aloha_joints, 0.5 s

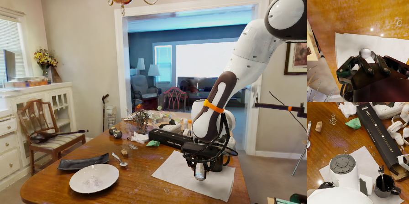R joints -32 7 3 -151 -2 159 59, 377 -202 46, -1 1 -100, 100 6 -1, 42. Camera 225 542 535, 45 -87 -20, -89 -46 -1
[-0.555, 0.130, 0.061, -2.627, -0.034, 2.767, 1.035, 0.48]

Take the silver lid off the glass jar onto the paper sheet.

[-0.542, 0.217, 0.045, -2.604, -0.092, 2.846, 1.033, 0.01]
